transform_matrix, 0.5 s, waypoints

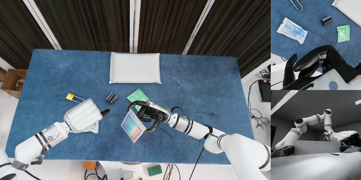R 340 12 265, -52 63 58, 77 64 0, 89, tips -22 76 136, -30 151 143, -33 83 89, -45 83 72, -61 80 64. L 362 173 221, 19 -13 -97, 51 -83 21, 97, tips 4 72 140, 14 156 144, 23 84 90, 37 81 75, 53 79 68. Camera 199 32 885, 39 -1 -92, 4 -100 3
right matrix: 0.370 0.771 -0.519 0.340 -0.447 0.637 0.628 0.012 0.815 0.000 0.580 0.265; gripper: 0.089; thumb: -0.022 0.076 0.136; index: -0.030 0.151 0.143; middle: -0.033 0.083 0.089; ring: -0.045 0.083 0.072; little: -0.061 0.080 0.064
left matrix: 0.840 0.509 0.185 0.362 0.535 -0.834 -0.133 0.173 0.087 0.211 -0.974 0.221; gripper: 0.097; thumb: 0.004 0.072 0.140; index: 0.014 0.156 0.144; middle: 0.023 0.084 0.090; ring: 0.037 0.081 0.075; little: 0.053 0.079 0.068

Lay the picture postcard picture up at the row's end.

right matrix: 0.360 0.814 -0.455 0.345 -0.487 0.580 0.653 0.021 0.796 -0.013 0.605 0.266; gripper: 0.045
left matrix: 0.821 0.554 0.139 0.363 0.572 -0.796 -0.201 0.168 -0.001 0.244 -0.970 0.221; gripper: 0.103; thumb: 0.004 0.073 0.140; index: 0.015 0.155 0.144
